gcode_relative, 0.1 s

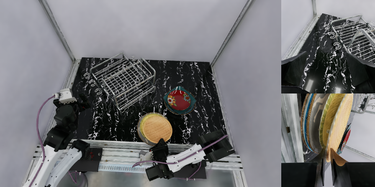R 81 -140 76, 81 25 -53, 51 16 85, 7. L 228 322 290, 95 26 -16, 27 -96 8, 87. Camera -144 -25 994, 51 2 -86, 5 -100 1

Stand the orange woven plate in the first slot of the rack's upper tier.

T1 G91 G1 X-0.5 Y-0.2 Z7.3 A0.3 B-0.8 C-0.1 S0.0
